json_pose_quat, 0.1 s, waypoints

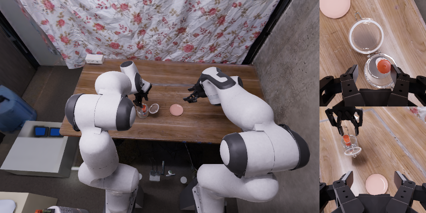R 495 -115 257, 29 64 -71, 91 -42 0, 70. L 504 157 133, -10 -23 -97, -90 43 -1, 56. Camera -146 45 1141, 53 0 -85, 4 -100 2
{"right": {"position": [0.495, -0.115, 0.257], "rotation": [0.204, -0.781, -0.497, -0.318], "gripper": 0.070}, "left": {"position": [0.504, 0.157, 0.133], "rotation": [0.107, 0.528, -0.839, 0.072], "gripper": 0.056}}

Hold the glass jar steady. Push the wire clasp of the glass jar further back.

{"right": {"position": [0.494, -0.115, 0.257], "rotation": [0.207, -0.780, -0.498, -0.318]}, "left": {"position": [0.494, 0.163, 0.197], "rotation": [0.104, 0.535, -0.836, 0.065]}}
